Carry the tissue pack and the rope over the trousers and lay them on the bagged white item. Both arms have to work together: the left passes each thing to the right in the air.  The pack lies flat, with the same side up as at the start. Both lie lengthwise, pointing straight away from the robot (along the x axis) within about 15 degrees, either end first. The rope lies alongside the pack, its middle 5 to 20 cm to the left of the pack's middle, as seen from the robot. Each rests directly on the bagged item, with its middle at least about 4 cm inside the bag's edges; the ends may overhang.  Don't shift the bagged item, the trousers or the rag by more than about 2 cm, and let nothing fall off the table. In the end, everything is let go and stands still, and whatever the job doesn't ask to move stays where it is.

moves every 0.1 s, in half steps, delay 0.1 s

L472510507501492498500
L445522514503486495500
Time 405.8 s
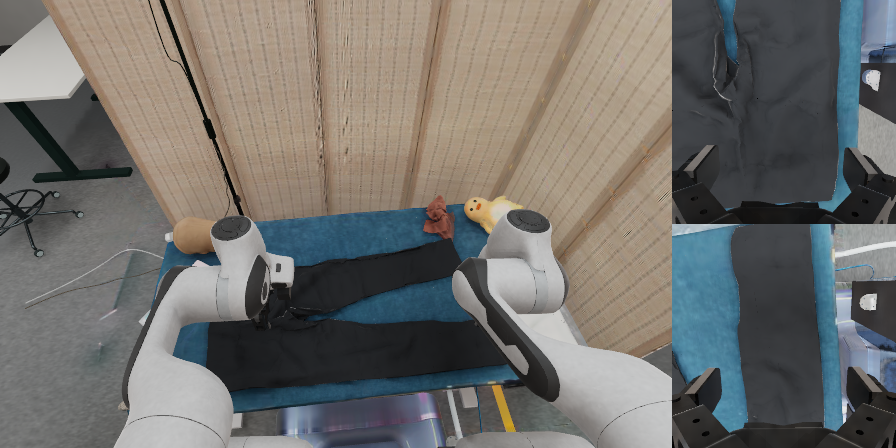C551 R581701340500600499499499400085e581613223 L452699339501600500504500400085e455614221

L420532520503478493500
L426536516503482495500
L422544516500482496500
L421550518500484496500
L410552522500482496500
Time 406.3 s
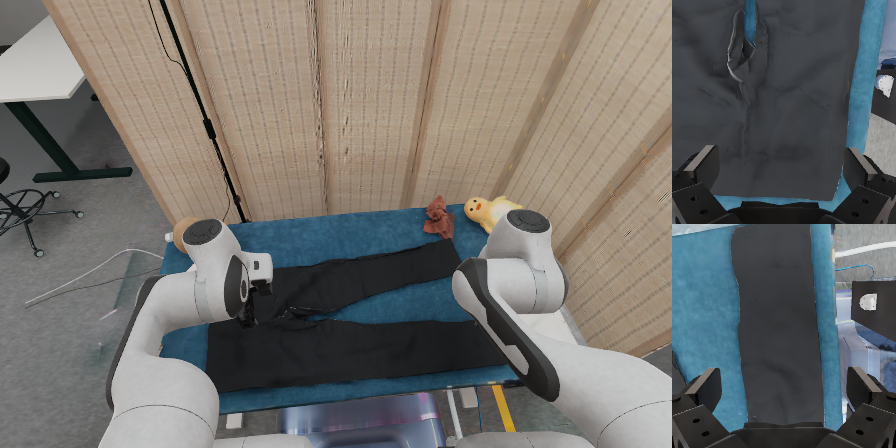C551 R581701340500600499499499400085e581613223 L442701342506600504516503401085e455613223

L424546517499486497500
L422546516499486497500
L418546519499484497500
L409546524502482496500
L422538521499486497500
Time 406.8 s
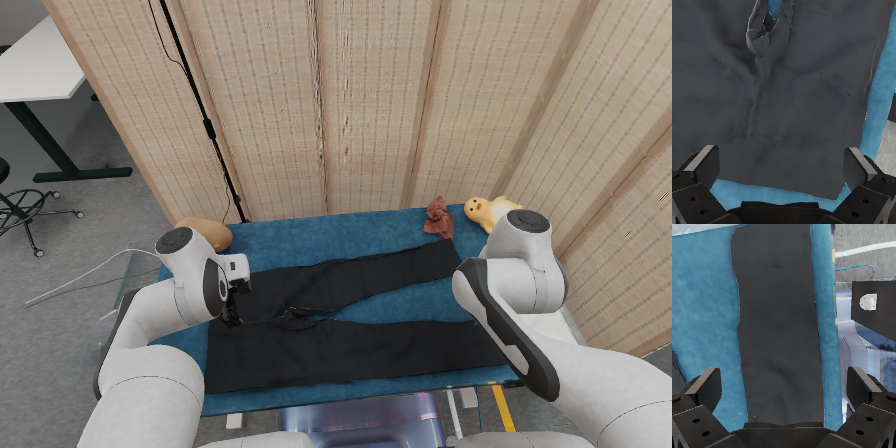C551 R581701340500600499499499400085e581613223 L428708345509599508529505404085e455610230

L419538522500486496500
L417538525500484496500
L409542530501482494500
L425538524501486494500
L424540526500484491500
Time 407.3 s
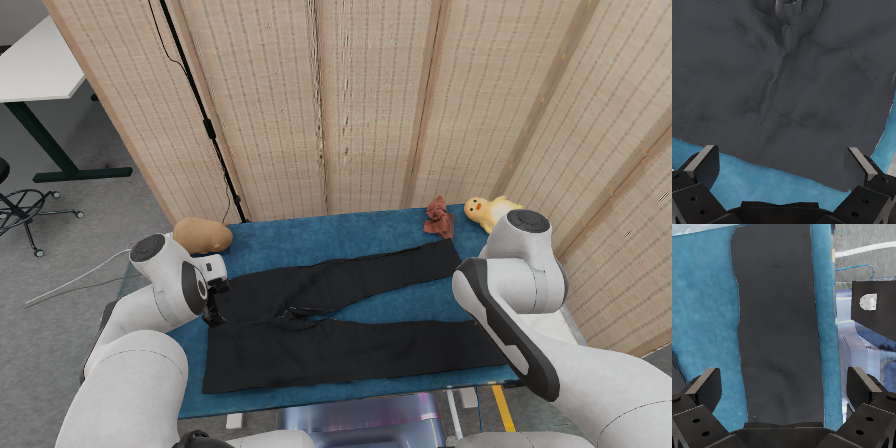C551 R581701340500600499499499400085e581613223 L414713348509599511541506409085e452608239

L420542529502482492500
L412544532502480492500
L426538527501484494500
L421540527501484494500
L418542528502482492500
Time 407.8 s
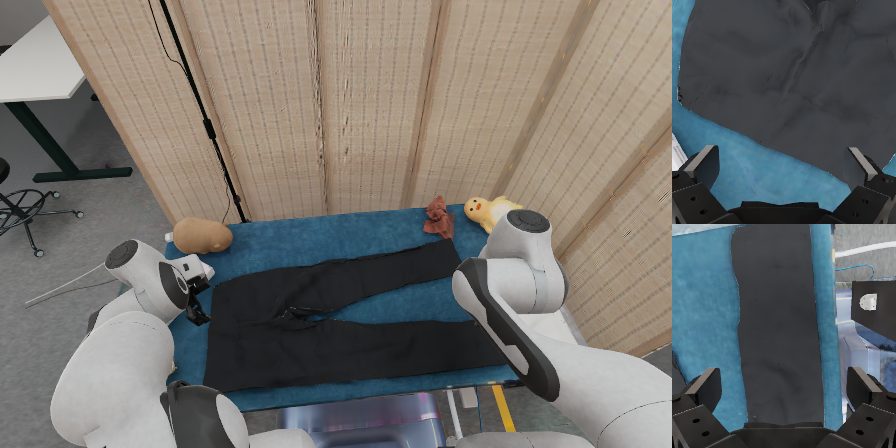C551 R581701340500600499499499400085e581613223 L401718351512598514552506415085e448606250

L410546531502480492500
L422540525501486494500
L417544525501484494500
L416544529503482495500
L407546529503480493500
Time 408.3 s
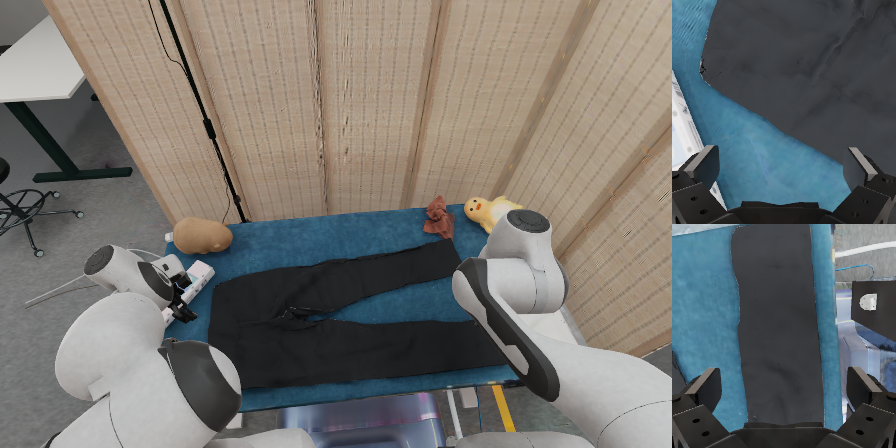C551 R581701340500600499499499400085e581613223 L388723355515597518563505422085e444607262

L421542523502486496500
L416544523500484496500
L415544526501482494500
L406546531503480493500
L420542524501486494500
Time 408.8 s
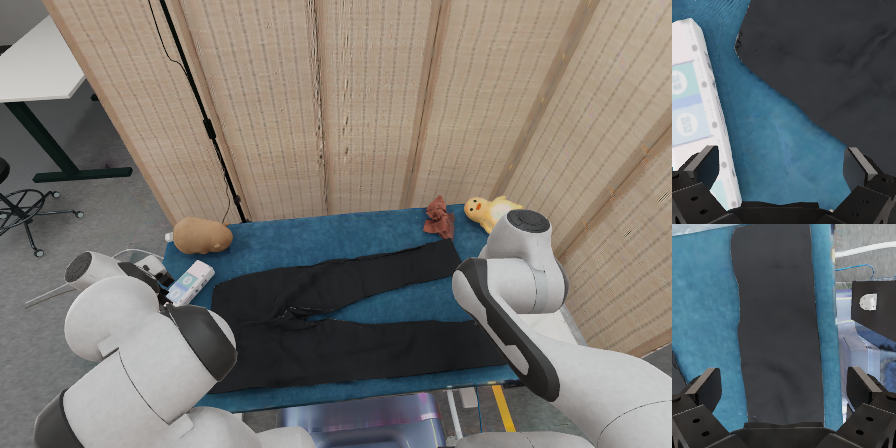C551 R581701340500600499499499400085e581613223 L374729359516596522573504431085e440609275

L419544522501486494500
L418544524502484492500
L415544526502482492500
L425540523502486492500
L433538521502488492500
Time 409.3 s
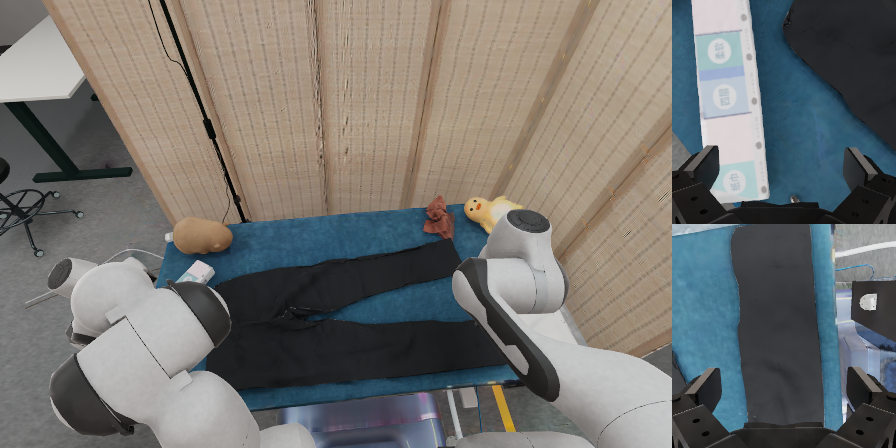C551 R581701340500600499499499400085e581613223 L360734362515595526581504441085e434615286

L443536522502490492500
L450532521502492492500
L458528520503494495500
L465526519503494495500
L472522518503496495500
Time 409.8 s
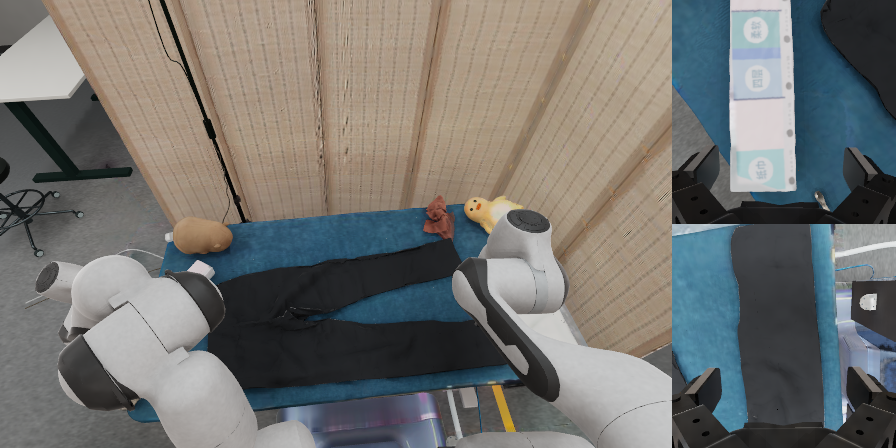C551 R581701340500600499499499400085e581613223 L350738364515595528585502448085e429620294

L477520516503496495500
L478520514503498495500
L480520515503496493500
L480520515503496493500
L483518512503498495500
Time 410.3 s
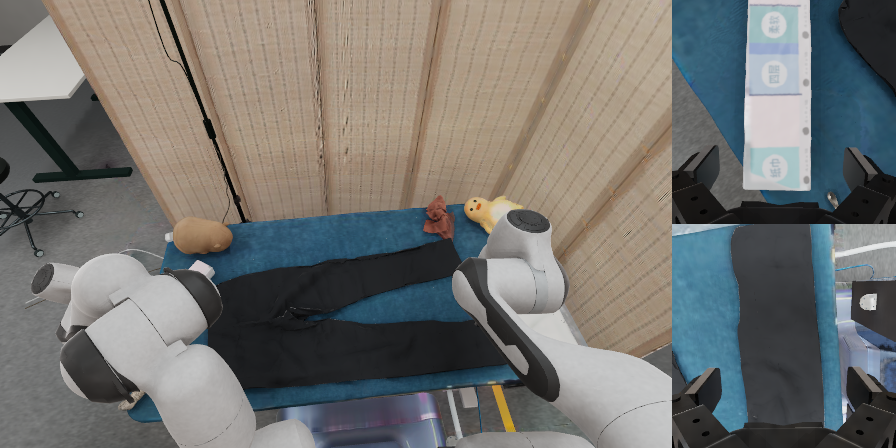C551 R581701340500600499499499400085e581613223 L346740366515595529587502451085e427622296

L489516510
L495514511
L498512510
L499512511
L497512507
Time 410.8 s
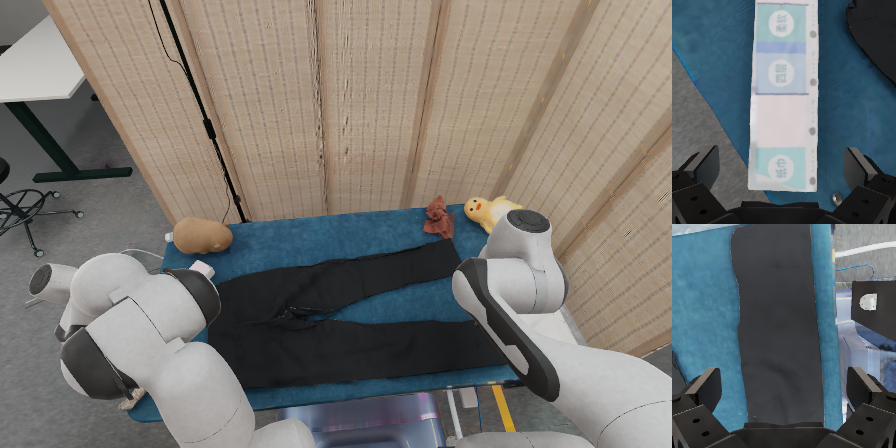C551 R581701340500600499499499400085e581613223 L345741366515594530588501452085e426623297

L496510505
L497506501
hold
hold
L503496499
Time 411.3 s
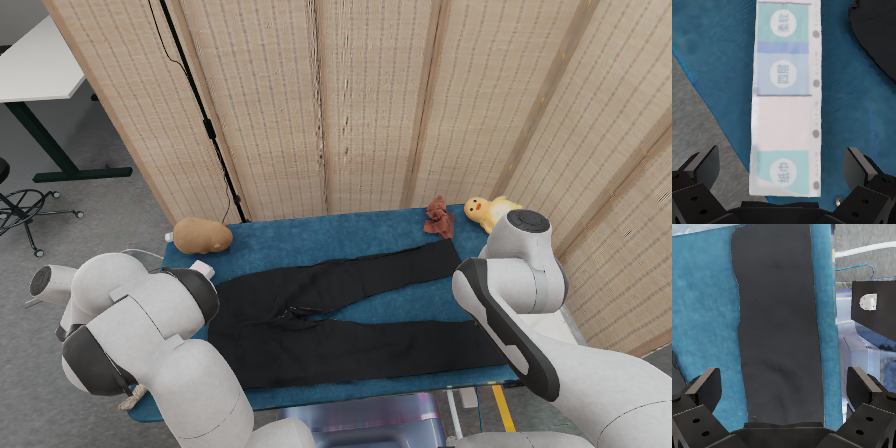C551 R581701340500600499499499400085e581613223 L344743367517594530587500451085e425625299

L503496499
L503496499
L503496499
L503496499
L503496499
L503496499
L508514506
L516534514
L520552518
L522570519
L515578516
L509578513
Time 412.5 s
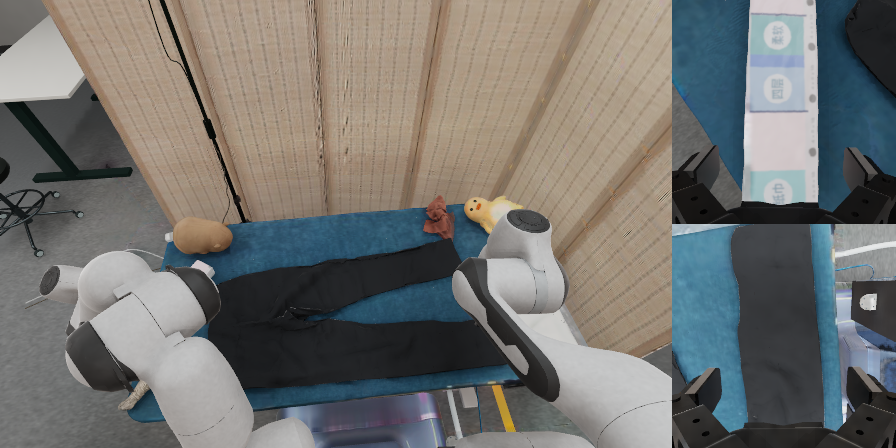C551 R581700340500600499499499400085e581613223 L348747371519593531587499451085e424627301

L504574511
L499568511
L497564512
L495564515
L492560516
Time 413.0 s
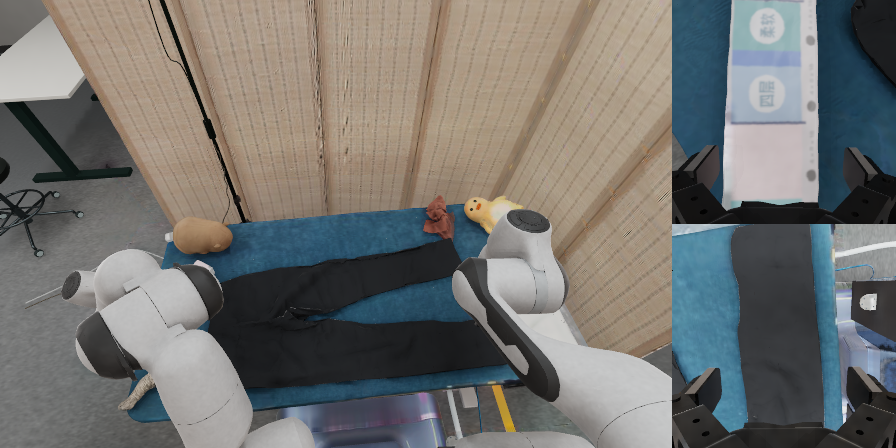C551 R581700340500600499499499400085e581613223 L351758373519593530587499451085e423631306

L492556516
L489550515
L488538512
L489534510
L491536509
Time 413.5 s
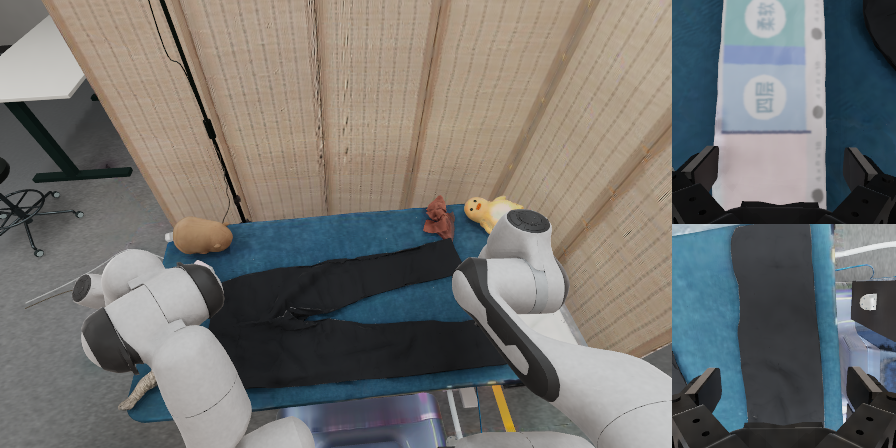C551 R581700340500600499499499400085e581613223 L352765375518593530587499451085e421635308

L493538510
L493538510
L491538509
L492534507
L489528506
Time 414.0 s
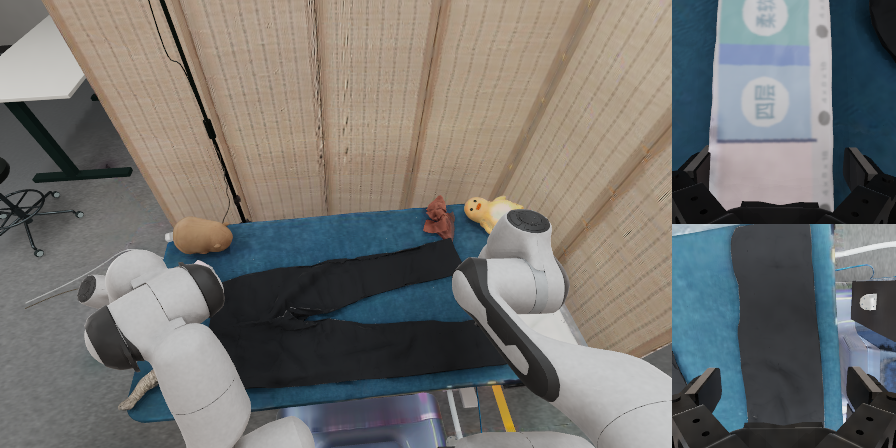C551 R581700340500600499499499400085e581613223 L353768376519593530587499451085e420637310

L489520504
L488516503
L488514503
L488514503
L490512502
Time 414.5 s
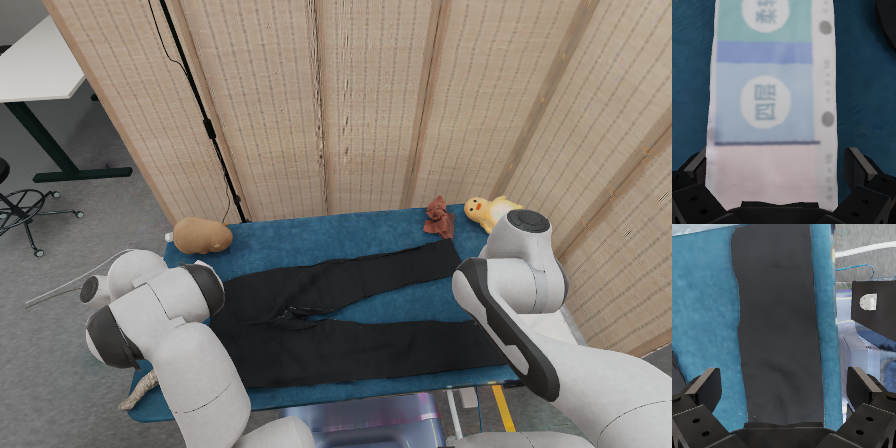C551 R581700340500600499499499400085e581613223 L352770377518594530587499451085e420638311

L492510503
L495506502
hold
hold
hold
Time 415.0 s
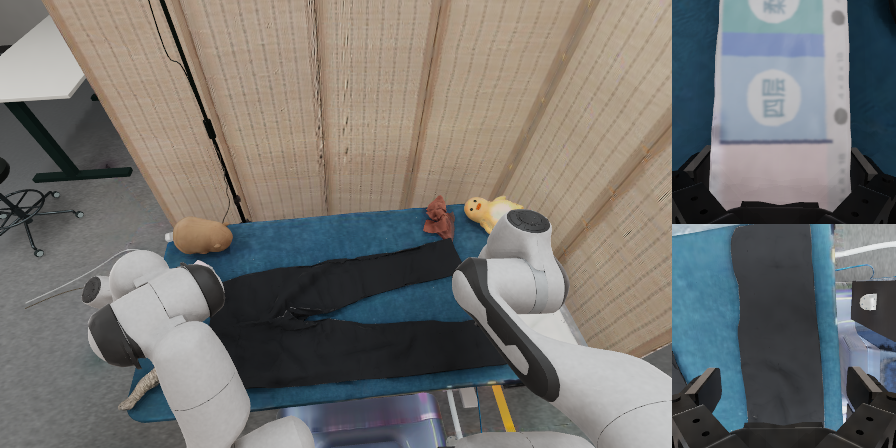C551 R581700340500600499499499400085e581613223 L351772377516594530587500451085e419639312

hold
L503498499
L503498499
L503498499
L503498499
L503498499
L503498499
R485506508501500503500 L503498499500500500460
R472512518500498504500 L503498499500500500460
R457518526500498509500 L503498499500500500460
R445526532498498510500 L503498499500500500460
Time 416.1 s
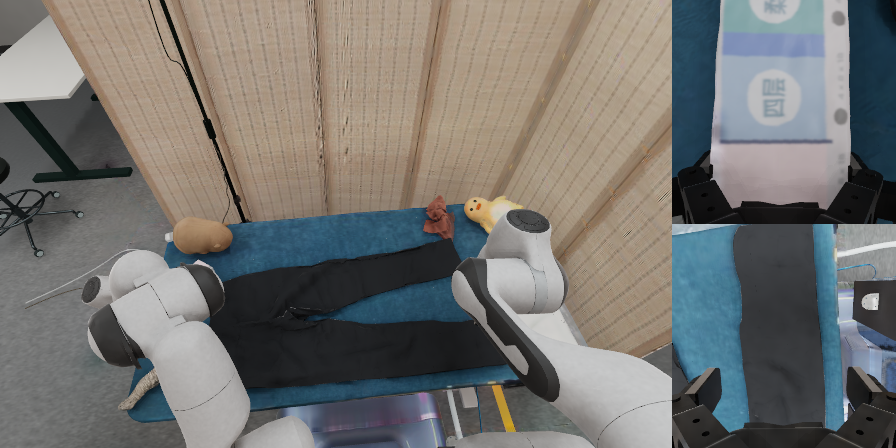C551 R580700341500600500500500400085e581613223 L351772377516594530587500451068e419639312

R445530534498500510500 L510470498498500499460
R449530534496500509500 L519440498498500499460
R453526533496502509500 L526412497498500499460
R466518526495502506500 L525418494498500499460
R466516526496502505500 L543412485495502497460
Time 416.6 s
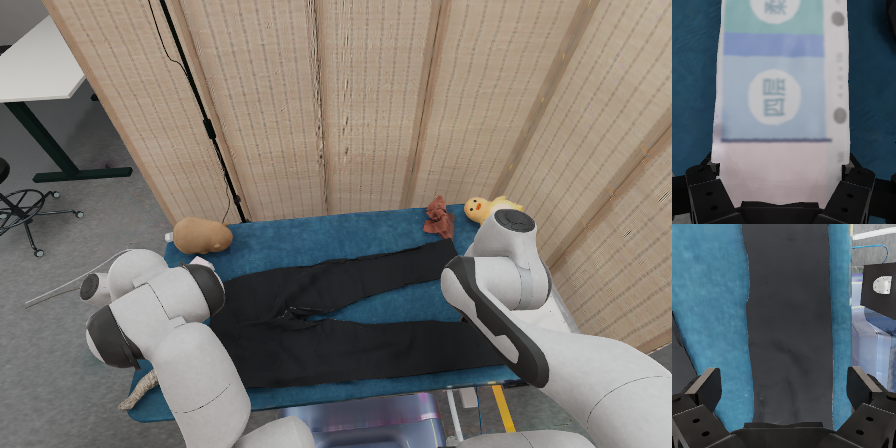C551 R573704345495600500502500400085e582611228 L351767379516593532587502451063e421637310

R461516526497502507500 L558414476493502497490
R456518528498502508500 L570412473491504496490
R455520530497502507500 L589424471493510497490
R455522530497502507500 L602438470493514497490
R454522532497502507500 L610452468493518497490
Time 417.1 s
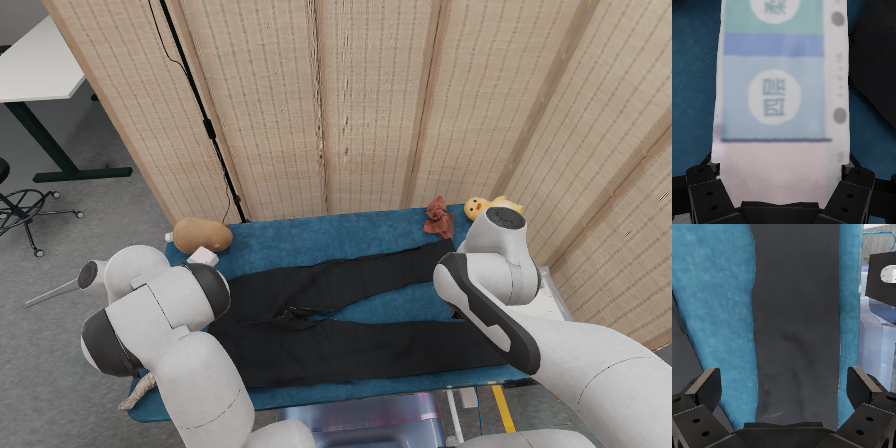C551 R568706348493600500503501400085e582610232 L359754381517593532585503448063e427628305

R463518527497504507500 L583468468492514498490
R464518525497504507500 L582476470491514500490
R461518526497502507500 L584480471493516501490
R458520529497502507500 L594480473495518502490
R465518523497502505500 L575480476495514502490
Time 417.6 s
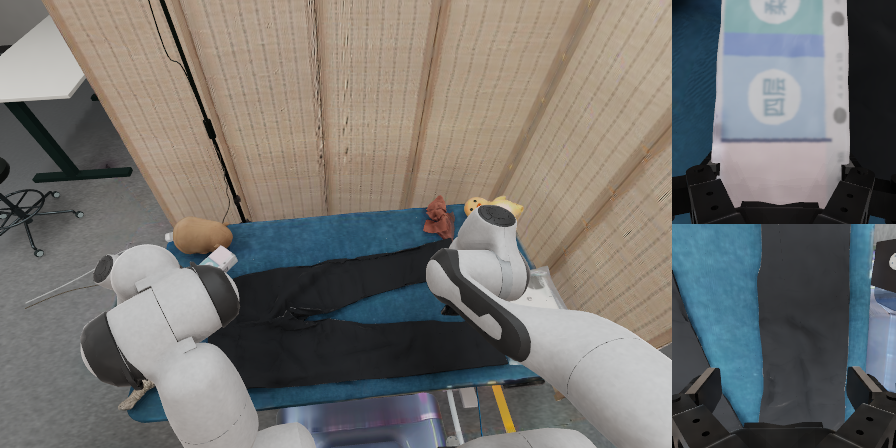C551 R563708351489599500503501400085e582608237 L375750379522593529580500440063e433622299

R464520525497502505500 L579478477496516503490
R461520526497502507500 L584478477496518505490
R456520528497502507500 L593478475496522505490
R464518525497502507500 L575480477496516505490
R464518525497502507500 L579480477498518504490
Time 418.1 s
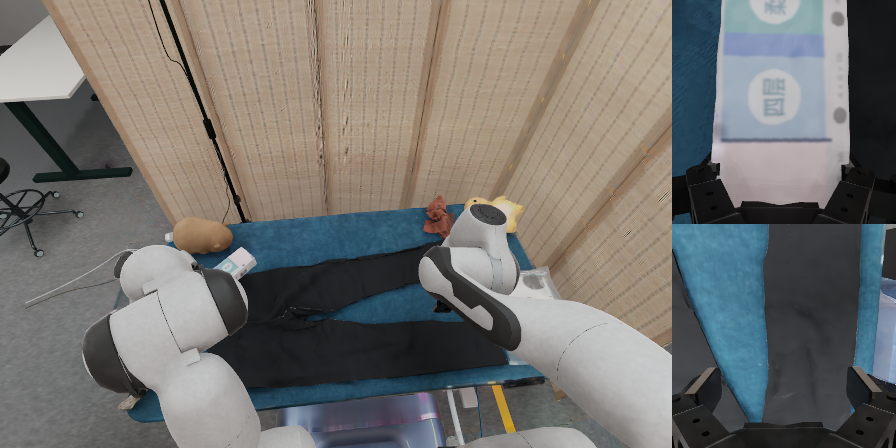C551 R558710354487599500504501400085e582607242 L390749379525593526574499432063e438618296

R461520526497502507500 L582478476498518504490
R458520529497502507500 L591478476498520504490
R464518525497500505500 L570480478497516505490
R462520524497500507500 L575480477497518505490
R461520526497500507500 L579480477497518505490
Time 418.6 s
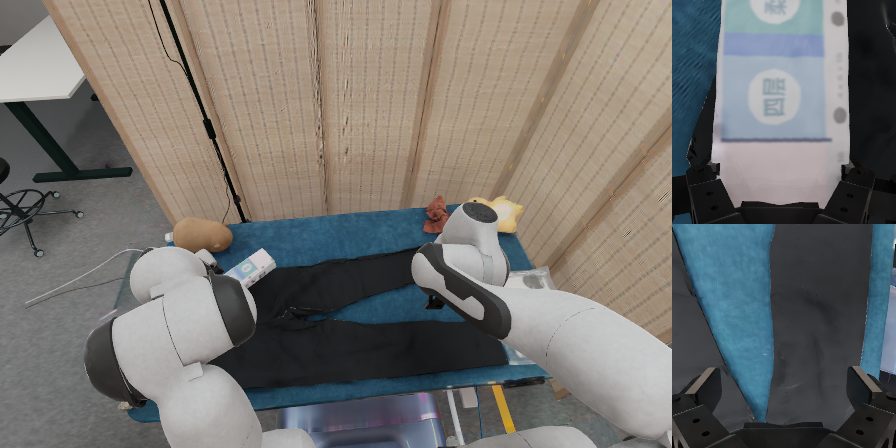C551 R554711357484599500504501400085e581606246 L405748379527593524567500425063e442615292

R459522527497500507500 L590480478498520504490
R465520523497500505500 L569482479498516504490
R464520525497500507500 L572480478497516505490
R461520526497500507500 L576480478497518505490
R458522529498500508500 L588480477497518505490
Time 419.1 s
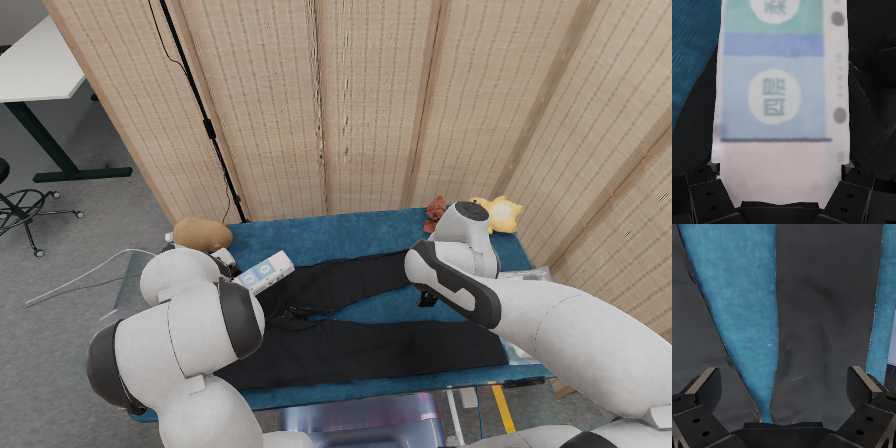C551 R549713359482598499504500400085e581606251 L419747378530593521558500419063e445613288

R464520525498498508500 L569480479498514504490
R464520525498498508500 L572480478498514504490
R463522527498498508500 L574480479496514505490
R460522530498498508500 L584480480496516505490
R467520524497498505500 L567482480497512505490
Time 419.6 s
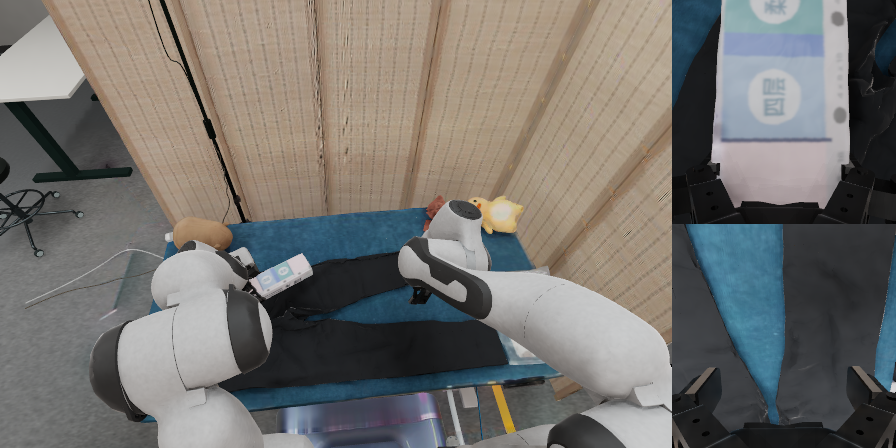C551 R545715362479598500504500400085e580606256 L433746378532593518549500413063e448612285

R464520525497496507500 L573482481497512505490
R461522526498496508500 L576482480497514505490
R458522529498496508500 L584482480497516505490
R465520523499496506500 L564482481497512505490
R464522525498498508500 L568482481497512505490
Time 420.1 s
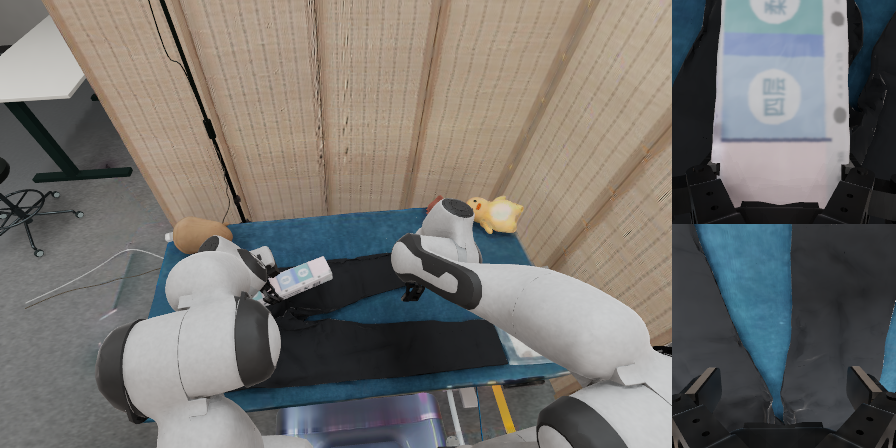C551 R540717365477597499504500400085e578606260 L448745377533593515540500408063e452611283

R463522527498498508500 L571482480497514505490
R460522528498496508500 L582482481497516505490
R467520524499496506500 L562484480497512505490
R464522525498496508500 L566482482497512505490
R461522526498498508500 L568482481497514505490
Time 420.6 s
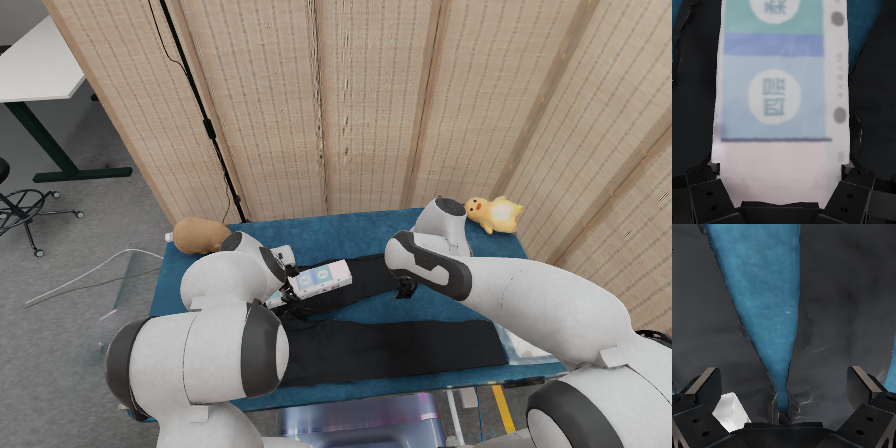C551 R536719368474597499505500400085e577606265 L463744377535593511530500405063e454610282

R458524529500498509500 L579482482497516505490
R464522525499498506500 L560482484497512505490
R464522525498496508500 L567482485497512505490
R461522526498496508500 L569482488499514506490
R460522528500496509500 L573482490499514506490
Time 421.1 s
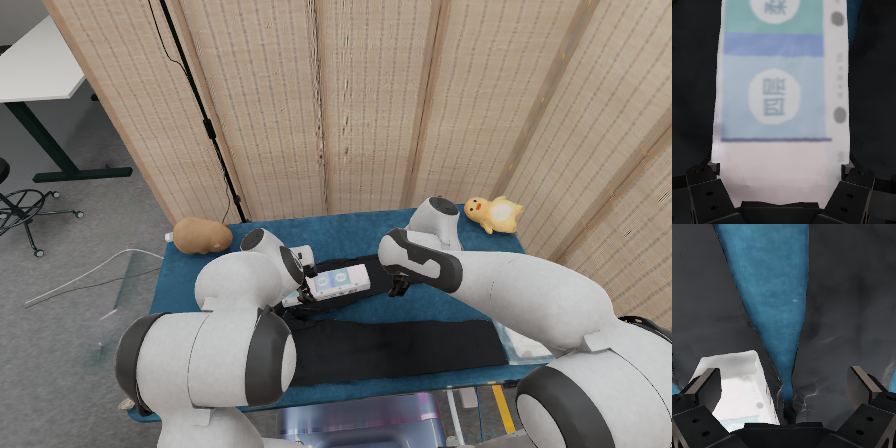C551 R531721371471596498506500400085e576607269 L476743376536593507521500402063e457610282

R467520524501498507500 L561482493499512506490
R467522522499498506500 L554482497499510506490
R471520520499498506500 L545482499500508504490
R471518520499496506500 L538484500500506504490
R474516519499496506500 L533486500500506504490
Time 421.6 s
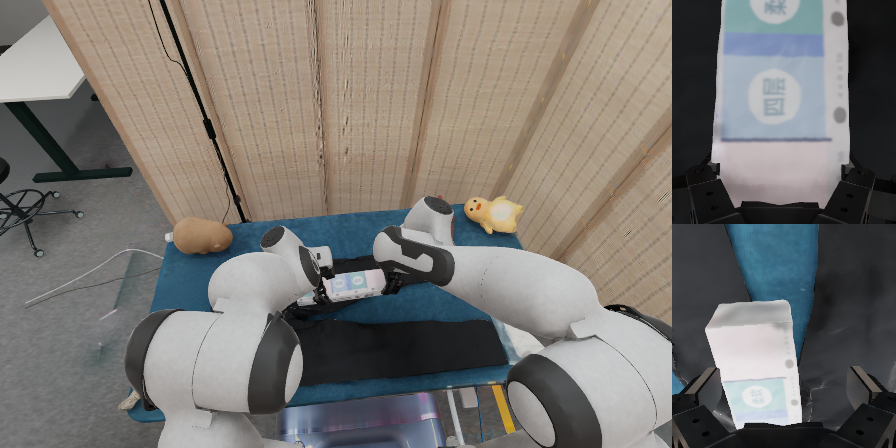C551 R527723373469595498506500400085e574607273 L489742374536593505512500401063e459610281

R476516518499498506500 L528486502497504505490
R477514516 L525488503497504505490
R480514515 L521488503497504505490
R480514515 L519490502497504505490
R480514515 L519492502497502505490
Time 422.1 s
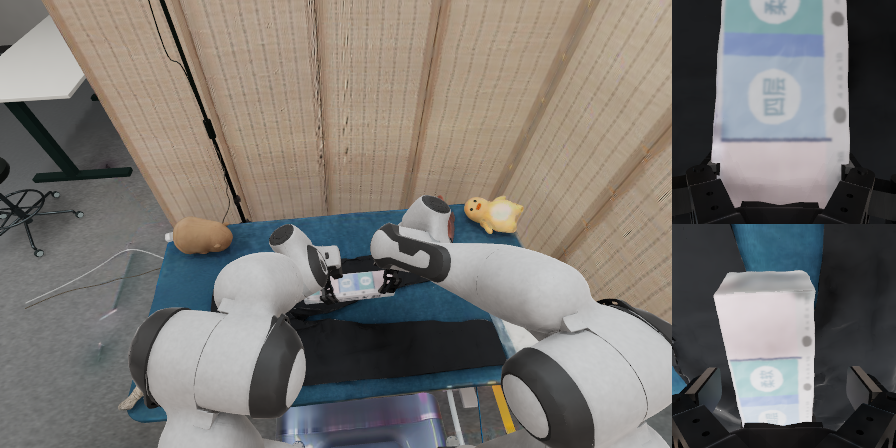C551 R525723375468595498506500400085e574608275 L494741374536593504509501400063e460610281

R478514514 L520494500497502505490
R481514513 L514494502496502505490
R482514511 L508496502497500505490
R484512510 L503496504497500505490
R485512508 L500496504496500505490
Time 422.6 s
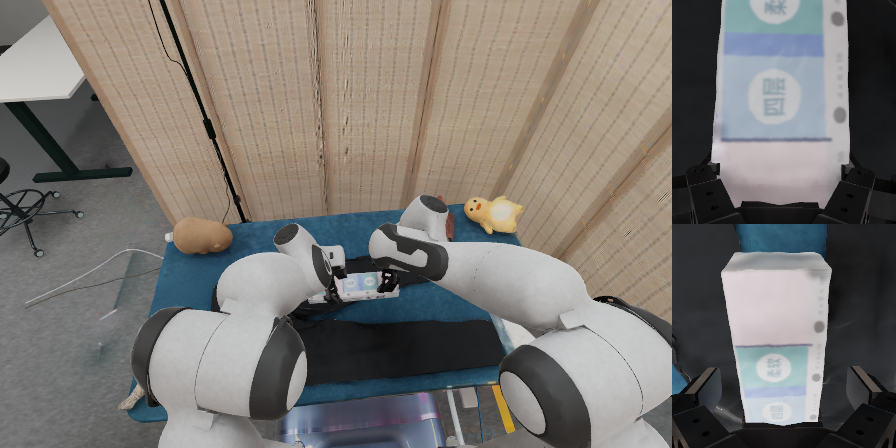C551 R524724375468595498507500400085e573608276 L497740374536593504507501400063e461610281

R487512509 L500496504496500505490
R487512509 L498496504496500505490
R488510507 L501498503
R492508507
R496504505
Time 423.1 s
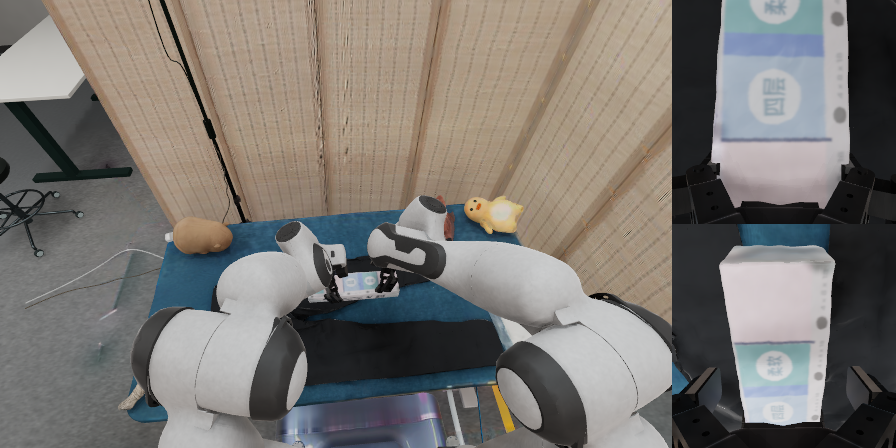C551 R523725376467594498507500400085e573609278 L497740374535594503507501400063e461610281

hold
L496504500
R502496496 L496504500
R502496496
R502498496
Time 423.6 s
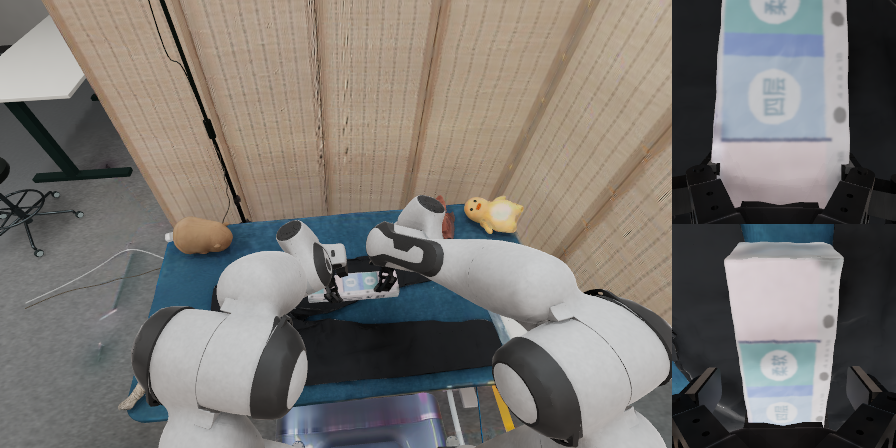C551 R522726377466594497507500400085e572609279 L497740374534594502507499400063e461610281

R502498496
R502498496
R502498496
R502498496
R502498496
R495514496
R489530495
R486544493
R484556492
R489550495
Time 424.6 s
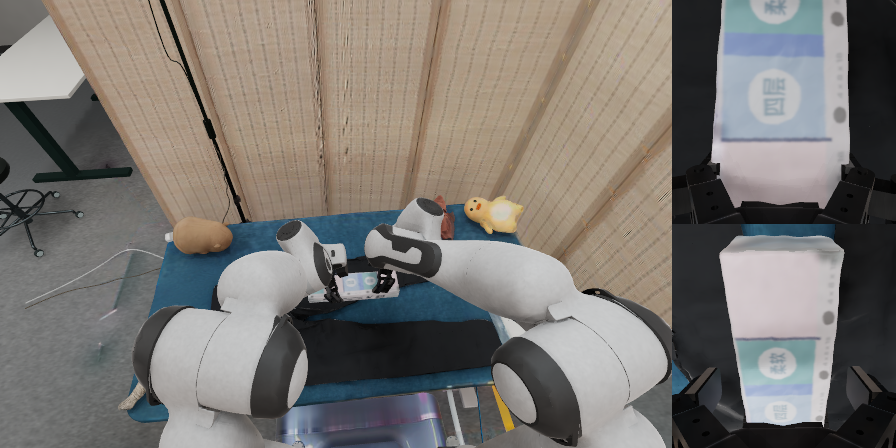C551 R521727376466594498507500400085e572609280 L497740374534594502507499400063e461610281

R489548499
R491542500
R490538502
R493530501
R493528501
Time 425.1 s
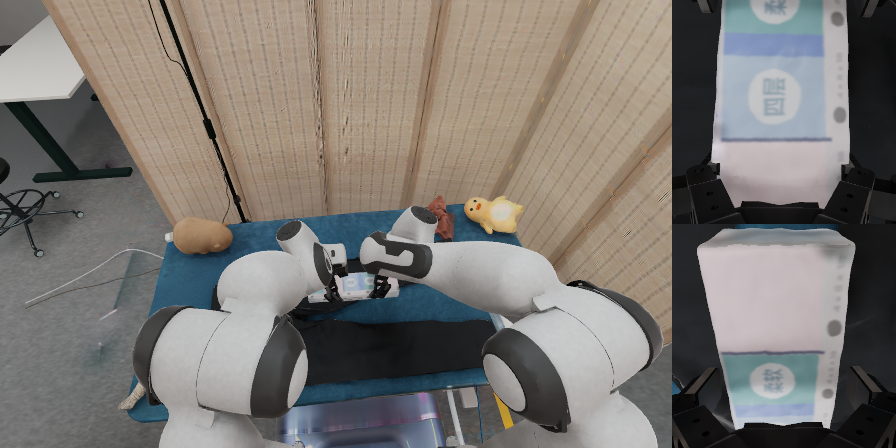C551 R519734376466594498507500400085e570611283 L497740374534594502507499400063e461610281

R493528501
R493530501
R491532500
R491532500
R494526499
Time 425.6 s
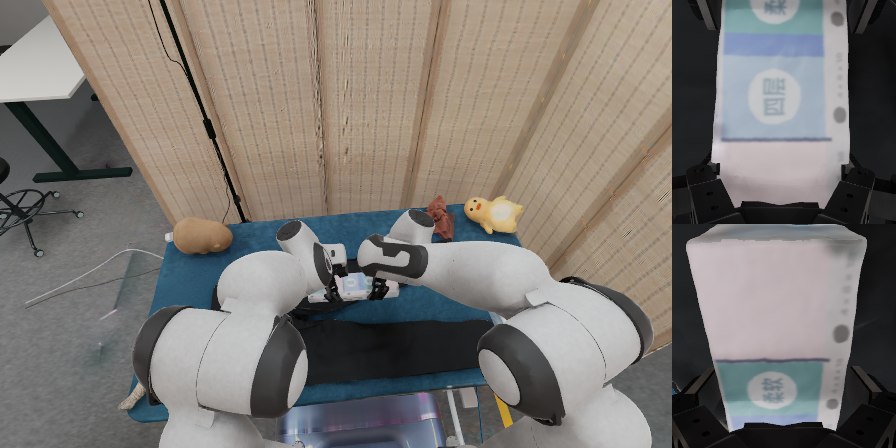C551 R518737376466594498507500400085e569611285 L497740374534594502507499400063e461610281

R496520500
R497514501
R497512501
R497512501
R497512501
